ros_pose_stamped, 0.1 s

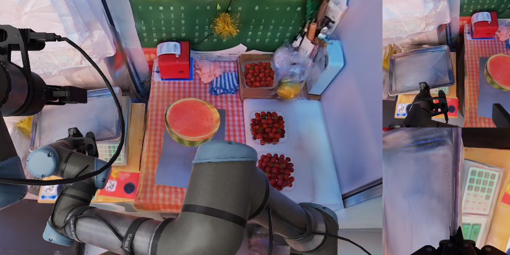R 450 378 71, 51 3 -86, -84 -17 -51, 2. L 375 268 493, 47 0 -88, 0 -100 0, 88. Camera 73 -2 977, 43 0 -90, -1 -100 0
right_pose: {position: {x: 0.4500, y: 0.3775, z: 0.0708}, orientation: {x: -0.741, y: 0.617, z: -0.193, w: 0.183}}
right_gripper: {position: 0.0019}
left_pose: {position: {x: 0.3753, y: 0.2680, z: 0.4928}, orientation: {x: -0.971, y: -0.001, z: -0.240, w: 0.000}}
left_gripper: {position: 0.0876}

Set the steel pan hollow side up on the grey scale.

right_pose: {position: {x: 0.4776, y: 0.4037, z: 0.0194}, orientation: {x: -0.678, y: 0.664, z: -0.227, w: 0.219}}
right_gripper: {position: 0.0000}
left_pose: {position: {x: 0.3754, y: 0.2681, z: 0.4926}, orientation: {x: -0.971, y: -0.001, z: -0.240, w: 0.000}}
